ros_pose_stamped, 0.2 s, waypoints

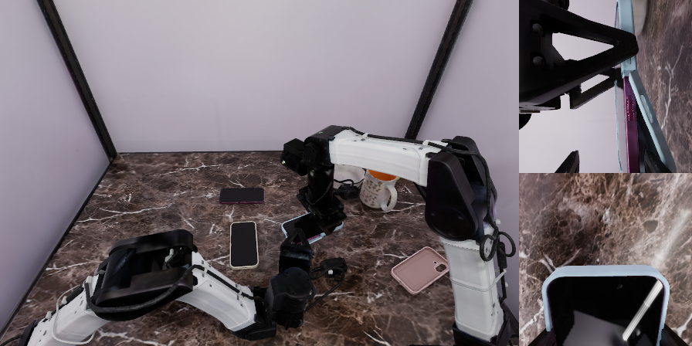R 309 -160 97, 5 -13 -99, -91 -41 1, 75. L 244 -93 102, 98 -21 -3, -3 -2 -100, 49. Camera -174 -5 666, 77 0 -64, -1 -100 -1
right_pose: {position: {x: 0.3088, y: -0.1597, z: 0.0970}, orientation: {x: 0.839, y: -0.540, z: 0.054, w: 0.042}}
right_gripper: {position: 0.0750}
left_pose: {position: {x: 0.2443, y: -0.0934, z: 0.1023}, orientation: {x: -0.459, y: 0.552, z: -0.546, w: 0.432}}
left_gripper: {position: 0.0492}

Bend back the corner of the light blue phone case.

right_pose: {position: {x: 0.3082, y: -0.1622, z: 0.0980}, orientation: {x: 0.840, y: -0.538, z: 0.056, w: 0.046}}
right_gripper: {position: 0.0546}
left_pose: {position: {x: 0.2466, y: -0.0943, z: 0.1045}, orientation: {x: -0.453, y: 0.572, z: -0.520, w: 0.444}}
left_gripper: {position: 0.0222}
